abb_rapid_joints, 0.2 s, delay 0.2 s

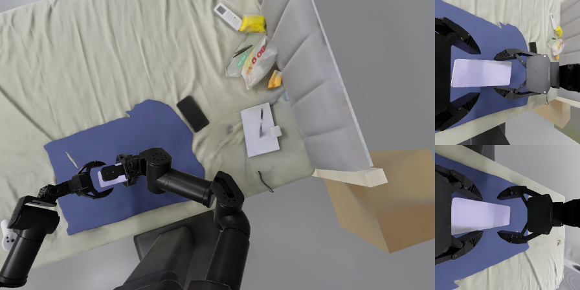R joints -39 -27 67 -87 -10 31 44, 404 38 116, 0 63 -78, 100 0 0, 80. L joints -25 38 -47 -91 -1 21 -57, 403 82 117, 1 -63 -78, -100 0 -1, 94. Camera 331 -357 1195, 5 -1 -100, -32 -95 0
T_ROB_R: MoveAbsJ [-39.3,-27.4,67.2,-87.2,-10.1,30.7,43.8], vmax, fine, tool0;
T_ROB_R: g_MoveTo 80.2;
T_ROB_L: MoveAbsJ [-24.9,38.5,-47.0,-91.3,-1.4,20.7,-57.1], vmax, fine, tool0;
T_ROB_L: g_MoveTo 94.4;

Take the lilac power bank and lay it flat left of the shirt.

T_ROB_R: g_MoveTo 39.2;
T_ROB_L: MoveAbsJ [-24.9,38.4,-47.0,-91.3,-1.4,20.6,-57.1], vmax, fine, tool0;
T_ROB_L: g_MoveTo 54.8;
